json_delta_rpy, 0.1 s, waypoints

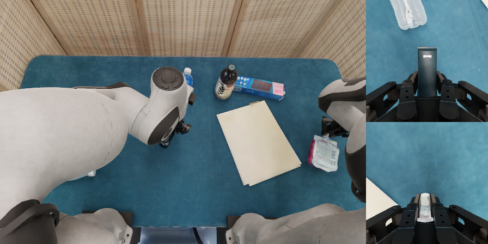R 344 -520 106, 0 0 -100, -33 -94 0, 15. L 339 37 116, 0 0 -100, -43 -90 0, 28. Camera 68 5 881, 36 -1 -93, 3 -100 2

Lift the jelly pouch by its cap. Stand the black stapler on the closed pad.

{"right": {"position": {"x": 4.2, "y": -5.9, "z": 22.0}, "rotation": {"roll": 0.1, "pitch": -0.1, "yaw": -19.0}, "grip": 0.00}, "left": {"position": {"x": -16.0, "y": -130.6, "z": 0.0}, "rotation": {"roll": -0.1, "pitch": 0.2, "yaw": 22.3}, "grip": 0.00}}
